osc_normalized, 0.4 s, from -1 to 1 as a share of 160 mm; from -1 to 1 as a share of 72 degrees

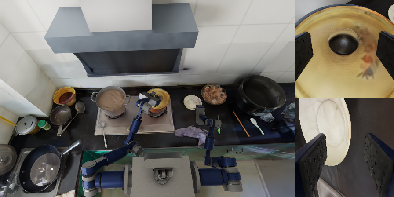R 568 -368 74, 68 -1 -73, -73 0 -68, 38. L 631 -9 244, 61 -41 -67, -56 -83 0, 66. Camera -86 47 1338, 54 1 -84, -2 -100 -3

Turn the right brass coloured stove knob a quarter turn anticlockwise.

[-0.020, 0.001, 0.023, 0.000, 0.000, 0.000, 0.07, -0.013, 0.011, 0.014, 0.000, 0.000, 0.000, -0.57]
